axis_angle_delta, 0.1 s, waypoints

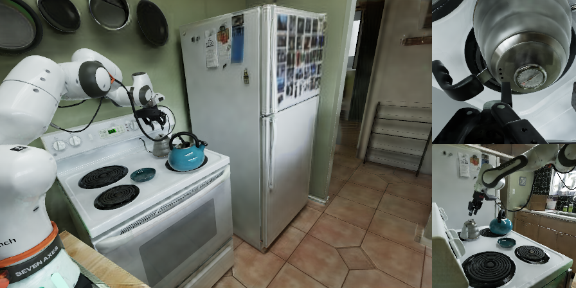R 767 356 181, 31 16 -94, -43 90 1, 55. Camera -77 -600 545, 78 51 -37, 52 -85 -8

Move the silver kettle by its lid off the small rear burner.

position: 0.3 -0.1 -0.2; rotation: -0.75 -0.16 -0.65 0.8; gripper: 5.4
